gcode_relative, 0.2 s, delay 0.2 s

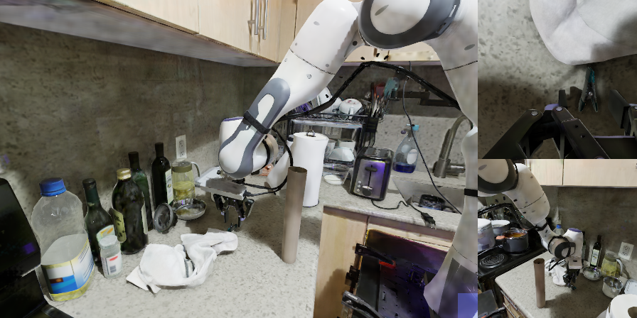R 584 -6 40, 0 -1 -100, 99 11 0, 48. Camera 221 561 486, 49 -81 -32, -85 -53 2

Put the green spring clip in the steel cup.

G91 G1 X0.2 Y-0.2 Z-1.3 A-0.2 B-0.1 C-0.2 S7.2
